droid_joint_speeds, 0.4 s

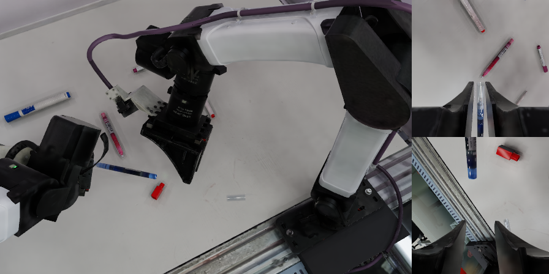R joints 32 94 65 -60 -34 -13, 167 -97 108, -29 48 -83, 63 -56 -54, 38. L joints -52 87 49 -24 -34 -103, 270 67 94, 68 3 -74, 64 -51 57, 14. Camera -110 6 718, 45 -23 -86, -46 -89 0

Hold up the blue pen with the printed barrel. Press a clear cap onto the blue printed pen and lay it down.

[0.37, -0.31, -0.40, 0.14, 0.58, 0.00, 0.56, 0.40, 0.49, 0.72, -0.73, 0.08, -0.18, 1.00]
